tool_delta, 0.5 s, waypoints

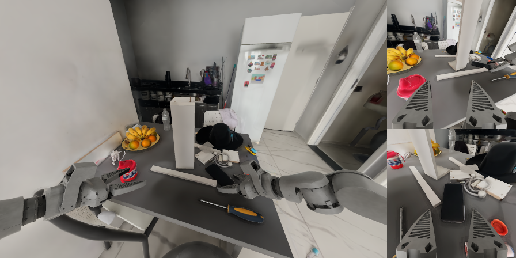R 179 509 381, -43 69 58, 80 0 60, 119. L -253 406 333, 52 44 73, 83 -5 -56, 119. Base. Camera 524, 0 46 89, 100 0 0

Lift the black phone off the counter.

R501501500500500500459 L500500500 B500500500
